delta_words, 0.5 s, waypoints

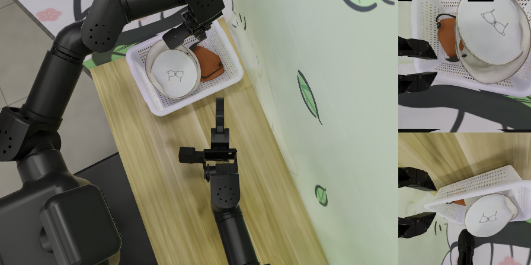R 64 1107 265, 3 48 88, -2 -88 48, 48. L -13 1082 518, 0 96 27, -54 -23 81, 29. Camera 1243, 0 99 16, 100 0 0

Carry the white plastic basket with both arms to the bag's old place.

R left 11 down 12 away 20 tipnear 6 ccw 12 tipright 9 close 1 L left 5 down 12 away 10 cw 8 open 1
